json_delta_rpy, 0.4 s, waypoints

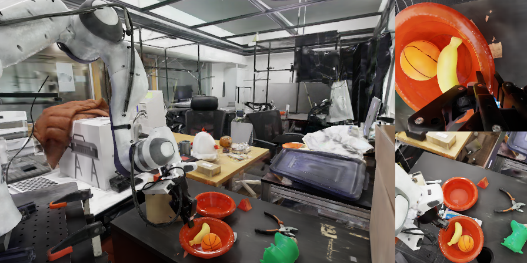R 493 -38 65, 9 -36 -93, -18 91 -37, 15. Camera 153 -585 525, 56 80 -21, 82 -58 -2

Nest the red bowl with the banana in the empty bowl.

{"arm": {"position": {"x": 29.1, "y": 29.4, "z": 85.3}, "rotation": {"roll": -1.6, "pitch": 0.9, "yaw": -1.1}, "grip": 0.00}}
